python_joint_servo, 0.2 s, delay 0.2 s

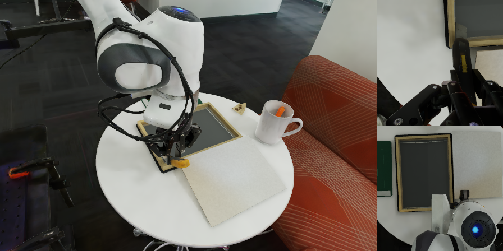R joints 8 17 -12 -139 6 156 80, 492 -41 89, 0 -1 -100, 100 0 0, 25. Camera 326 -390 551, 37 64 -67, 90 -43 9
arm.servo_j([0.142, 0.302, -0.206, -2.419, 0.108, 2.726, 1.395])
arm.gripper.move(0.025)

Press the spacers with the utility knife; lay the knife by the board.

arm.servo_j([0.140, 0.301, -0.204, -2.424, 0.111, 2.726, 1.388])
arm.gripper.move(0.001)
